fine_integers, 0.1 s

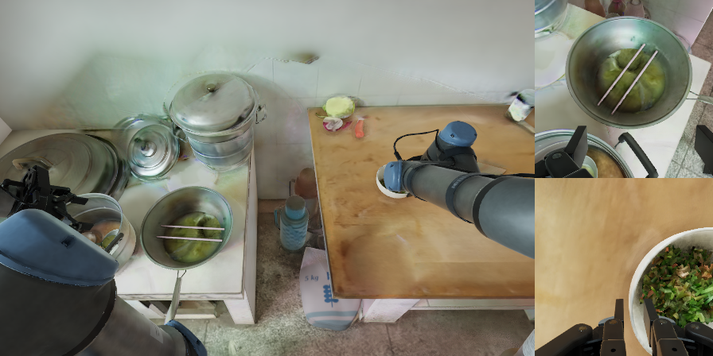R 554 -503 193, 15 2 -99, 98 15 15, 19. L 478 467 346, 25 -56 -79, -91 -41 0, 88. Camera 0 7 1011, 63 -4 -77, -10 -99 -3
55407,-50337,19258,19794,23007,1775,1861,47817,46673,34607,22447,-14614,7735,8754

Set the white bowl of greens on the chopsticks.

55572,-50300,17463,19797,23017,1745,1879,47814,46697,34592,22447,-14615,7740,8722
